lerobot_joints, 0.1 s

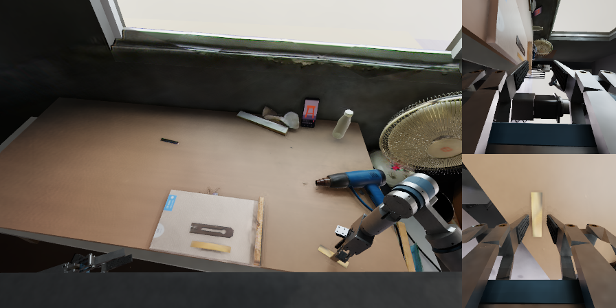R joints 117 -51 -119 -104 49 106 -21, 275 -355 231, 0 2 -100, 80 -60 -1, 35. L joints -78 -83 48 -72 -93 115 23, 240 321 324, 33 -94 0, 2 1 100, 47. Torso joints 132. Base. Camera 54 -1 1020, 64 0 -77, 0 -100 -1
{"right_j1.pos": 116.6, "right_j2.pos": -50.8, "right_j3.pos": -119.1, "right_j4.pos": -104.0, "right_j5.pos": 48.5, "right_j6.pos": 105.6, "right_j7.pos": -20.6, "right_grip.pos": 38, "left_j1.pos": -77.6, "left_j2.pos": -83.3, "left_j3.pos": 47.7, "left_j4.pos": -71.9, "left_j5.pos": -93.4, "left_j6.pos": 114.9, "left_j7.pos": 23.4, "left_grip.pos": 50, "t1.pos": 132.3, "forward.pos": 0.0, "left.pos": 0.0, "turn_left.pos": 0.0}

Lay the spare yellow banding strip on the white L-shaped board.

{"right_j1.pos": 115.6, "right_j2.pos": -51.0, "right_j3.pos": -120.4, "right_j4.pos": -102.1, "right_j5.pos": 47.4, "right_j6.pos": 102.8, "right_j7.pos": -21.3, "right_grip.pos": 39, "left_j1.pos": -77.6, "left_j2.pos": -83.3, "left_j3.pos": 47.7, "left_j4.pos": -71.9, "left_j5.pos": -93.4, "left_j6.pos": 114.9, "left_j7.pos": 23.4, "left_grip.pos": 51, "t1.pos": 132.3, "forward.pos": 0.0, "left.pos": 0.0, "turn_left.pos": 0.0}
